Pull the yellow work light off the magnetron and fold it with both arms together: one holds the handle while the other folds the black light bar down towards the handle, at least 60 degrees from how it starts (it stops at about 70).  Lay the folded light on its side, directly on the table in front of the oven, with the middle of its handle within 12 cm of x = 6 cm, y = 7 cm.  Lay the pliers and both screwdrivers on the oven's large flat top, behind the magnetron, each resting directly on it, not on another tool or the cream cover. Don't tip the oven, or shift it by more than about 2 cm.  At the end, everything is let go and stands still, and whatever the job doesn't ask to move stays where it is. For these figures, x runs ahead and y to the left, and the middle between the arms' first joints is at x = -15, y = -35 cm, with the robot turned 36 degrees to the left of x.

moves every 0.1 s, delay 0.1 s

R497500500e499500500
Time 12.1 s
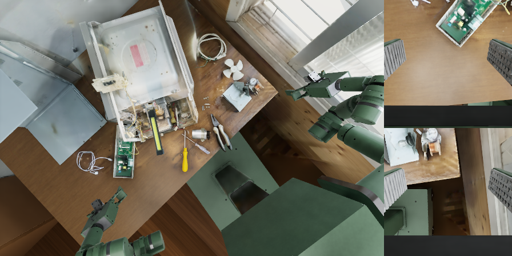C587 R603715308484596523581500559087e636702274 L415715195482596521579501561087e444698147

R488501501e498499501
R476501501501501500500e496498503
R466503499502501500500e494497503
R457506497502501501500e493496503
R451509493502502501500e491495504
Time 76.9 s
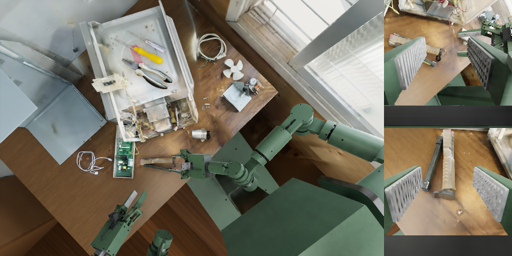C587 R476738225434575498497500600058e592679273 L446707199537566566582444509048e461706135

R502494501e502500503
hold
hold
hold
hold
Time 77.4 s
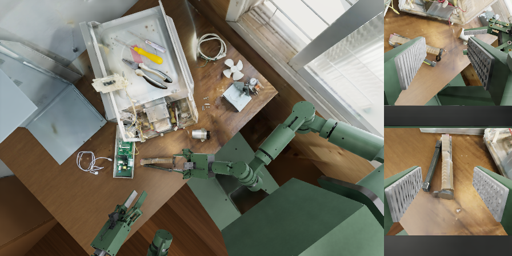C587 R477737225433575498497500600058e593679274 L446707199537566566582444509048e461706135

hold
hold
hold
hold
hold
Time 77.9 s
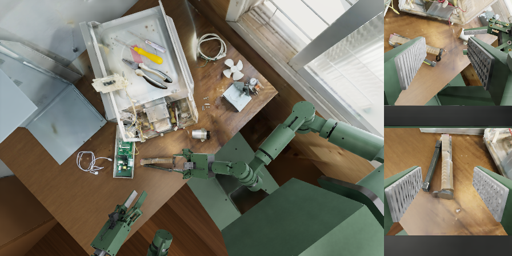C587 R477737225434575498497500600058e593679274 L446707199537566566582444509048e461706135

hold
hold
hold
hold
hold
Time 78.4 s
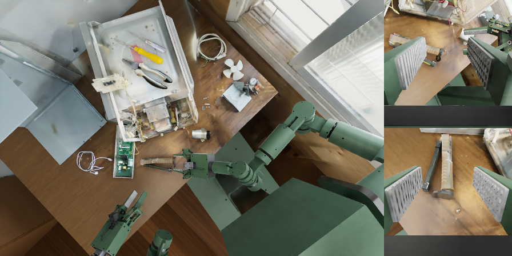C587 R477737225434575498497500600058e593679274 L446707199537566566582444509048e461706135

done
